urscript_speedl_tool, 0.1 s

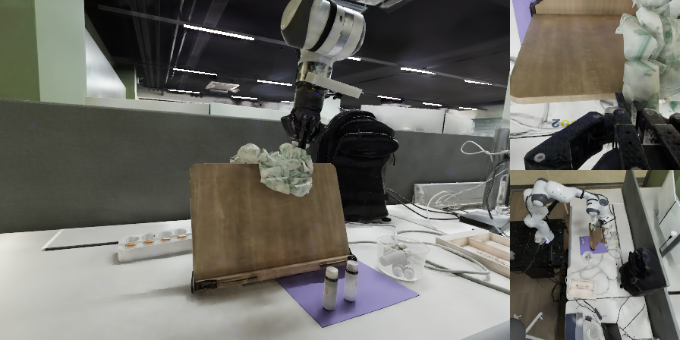R 117 24 660, -13 99 -5, -92 -14 -36, 9. Camera 311, 1 11 99, 100 -4 0

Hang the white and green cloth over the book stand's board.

speedl(in_tool([0.000, 0.000, 0.000, 0.00, 0.00, 0.00]), a=5)
rq_move(146)
